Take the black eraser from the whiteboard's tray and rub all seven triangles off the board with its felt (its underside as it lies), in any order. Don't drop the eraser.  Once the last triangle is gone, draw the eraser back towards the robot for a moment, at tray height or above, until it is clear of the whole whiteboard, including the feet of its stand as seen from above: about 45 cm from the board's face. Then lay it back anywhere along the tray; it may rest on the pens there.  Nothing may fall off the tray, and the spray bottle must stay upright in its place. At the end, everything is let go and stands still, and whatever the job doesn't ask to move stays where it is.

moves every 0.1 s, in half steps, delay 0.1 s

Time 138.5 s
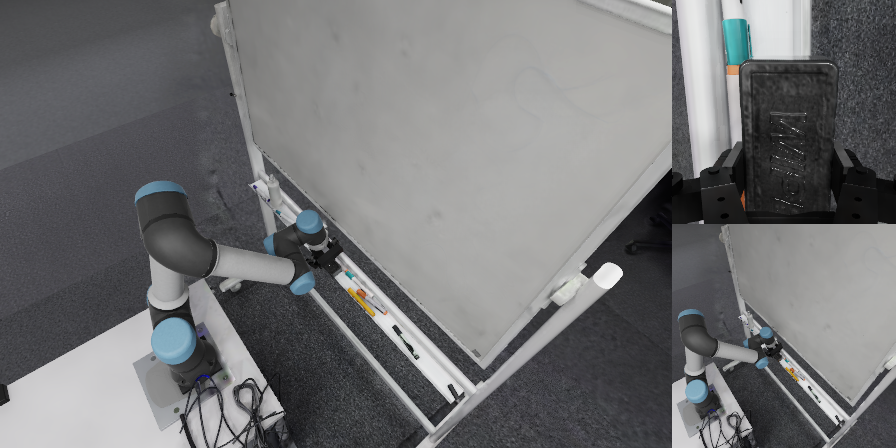C552 R492817442518598511423521440045

R528520487
R517512492
R512508495
R509508496
R507506498
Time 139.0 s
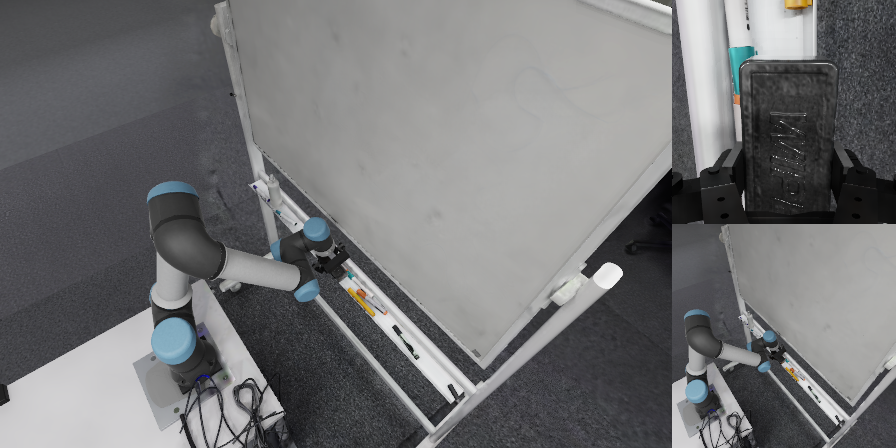C552 R496820440517598513422522441045

R504504499
hold
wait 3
R499510502497498503490
R501522504494498509490
R501528504491498512490
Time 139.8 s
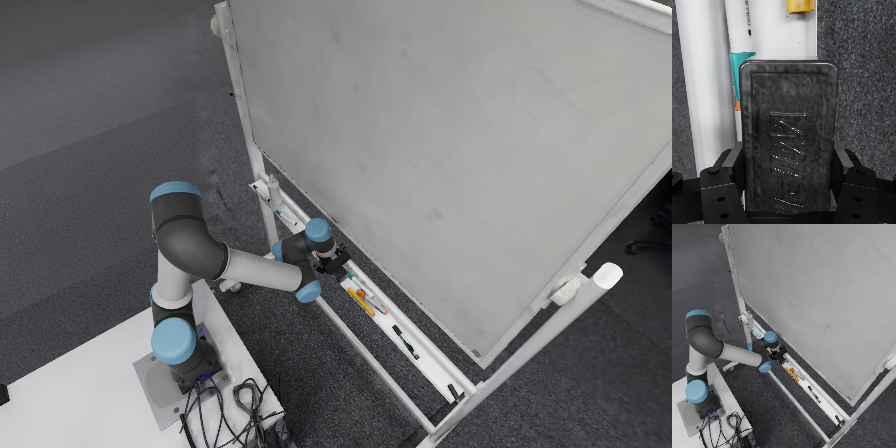C552 R497821440517598513422521441045

R501532504490498514490
R499528504491498510490
R499524504494500507490
R499518504
R499514504
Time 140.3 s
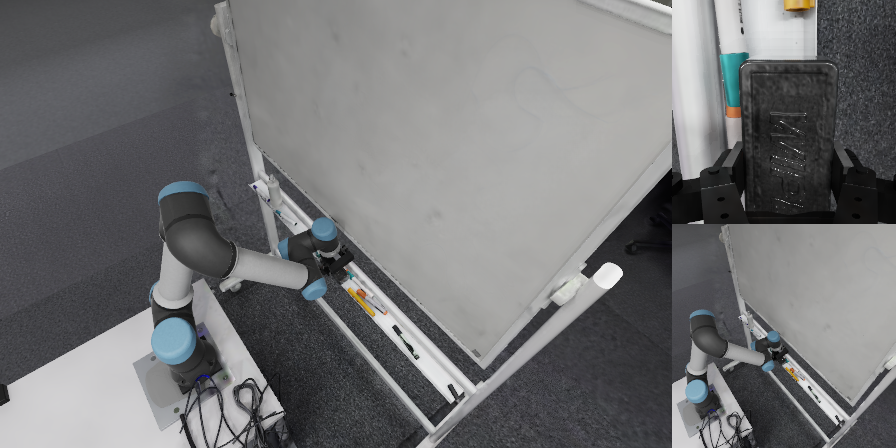C552 R498825440511599509421514440045

R498510501499500502518
R498506501500500500518
R498504501500500500518
R498502501500500500518
R498502501500498500515
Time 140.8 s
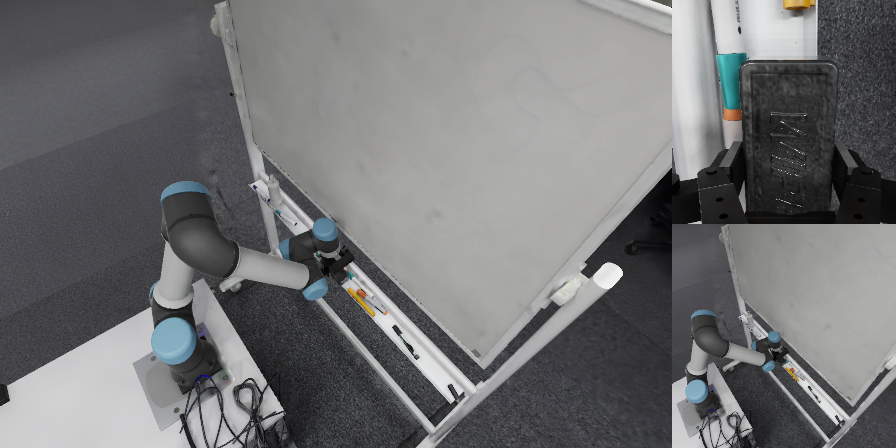C552 R498826441511599508421514440056

R498502501
hold
hold
hold
hold
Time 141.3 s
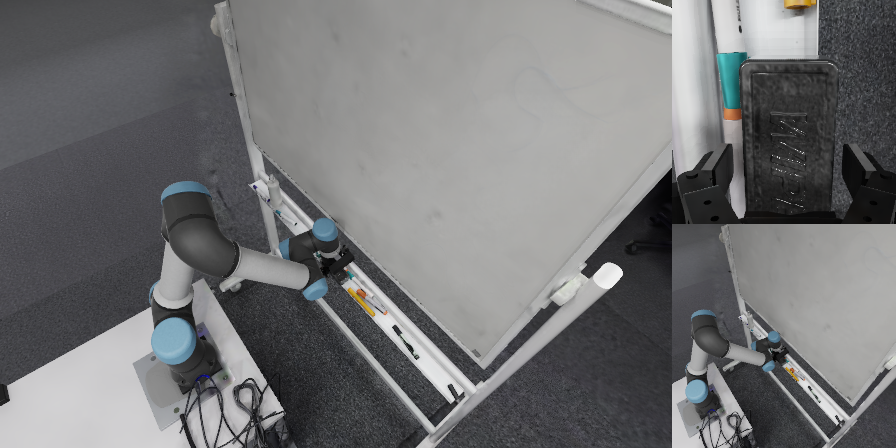C552 R498826441511599508422514439064

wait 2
R495476497
R491452494
R474410481
R461374467
R442356452
R429350438
R443384448
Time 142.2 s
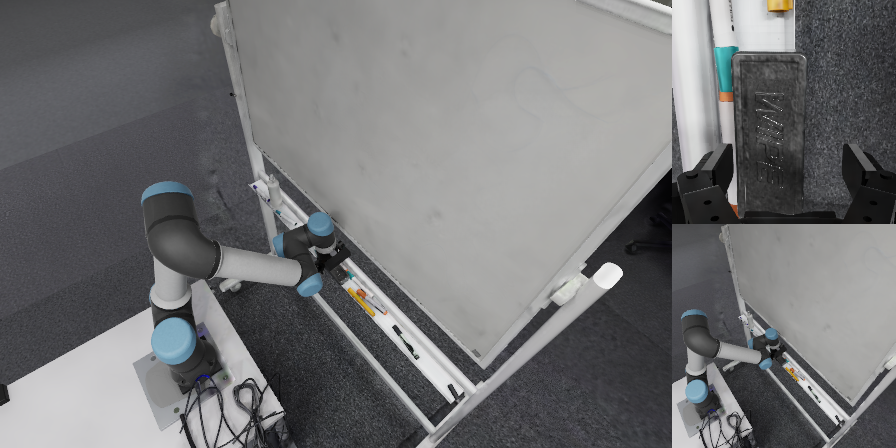C552 R493814438510599508422513439064

R458418462
R477450476
R489470487
R498482491
R500486494
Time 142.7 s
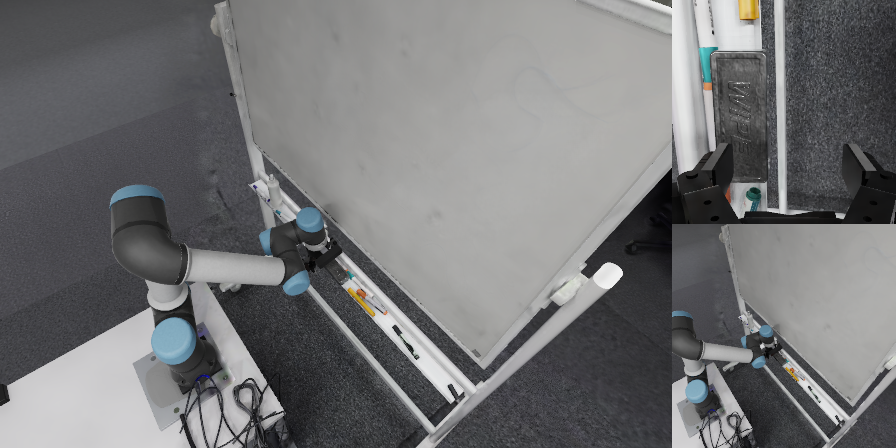C552 R487803433510599508422513439064

R501490496
R502492499
R502496499
hold
hold
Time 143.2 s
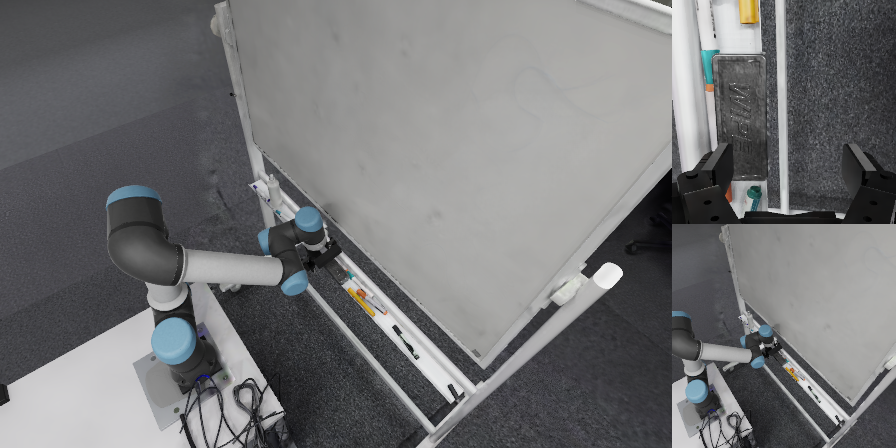C552 R487802432511599508422514439064

hold
hold
hold
hold
hold
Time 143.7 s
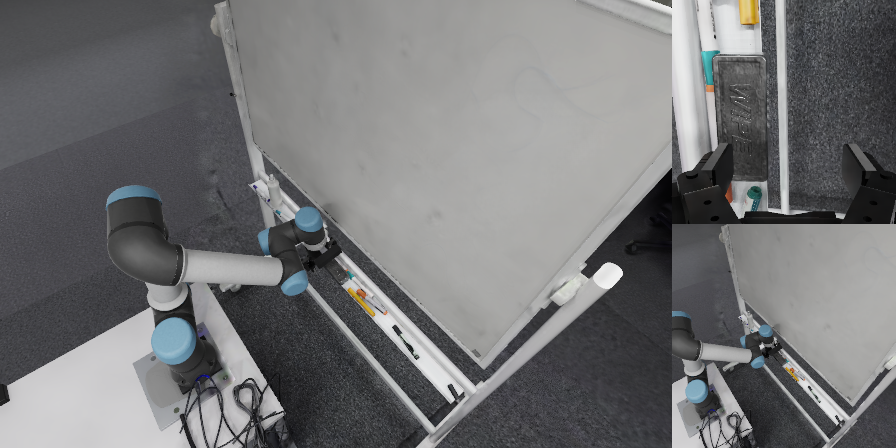C552 R487802432511599508422514439064

hold
hold
hold
hold
hold
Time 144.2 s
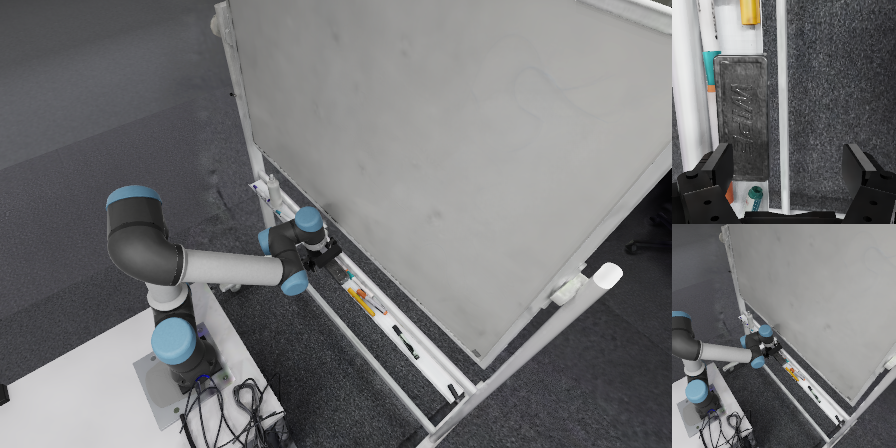C552 R487802432511599508422514439064

hold
hold
hold
hold
hold
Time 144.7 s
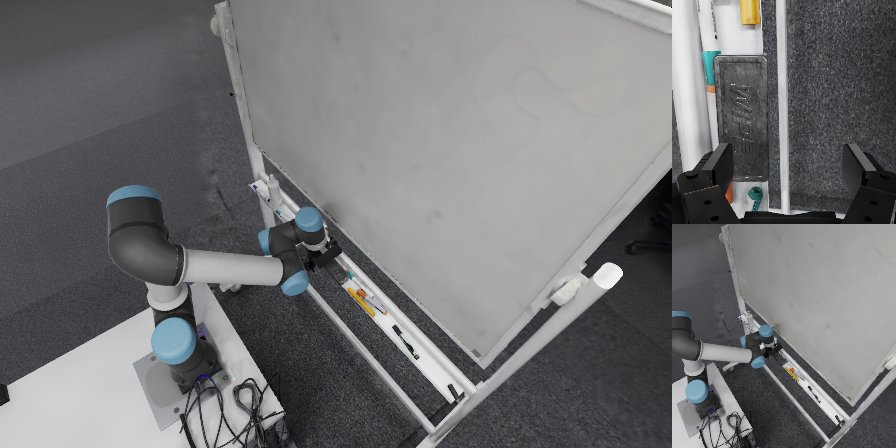C552 R487802432511599508422514439064

done
